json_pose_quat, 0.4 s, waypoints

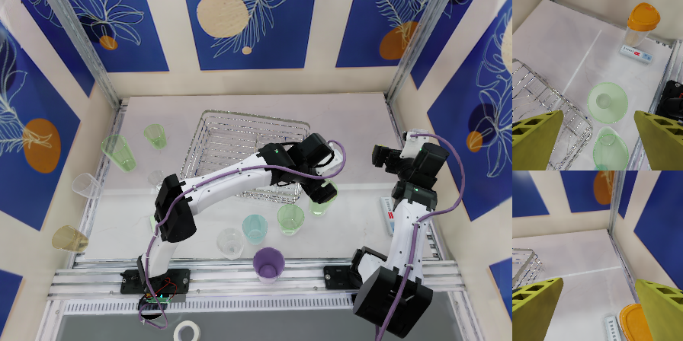R 304 -419 232, 88 -17 -44, -19 -98 0, 93. L 235 -185 198, 28 -54 -80, -89 -45 -1, 92. Camera -191 -7 950, 52 0 -85, -2 -100 -1
{"right": {"position": [0.304, -0.419, 0.232], "rotation": [0.050, 0.845, -0.082, 0.526], "gripper": 0.093}, "left": {"position": [0.235, -0.185, 0.198], "rotation": [0.165, 0.806, -0.498, 0.274], "gripper": 0.092}}

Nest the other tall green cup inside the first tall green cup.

{"left": {"position": [0.229, -0.214, 0.182], "rotation": [0.178, 0.791, -0.515, 0.277], "gripper": 0.093}}
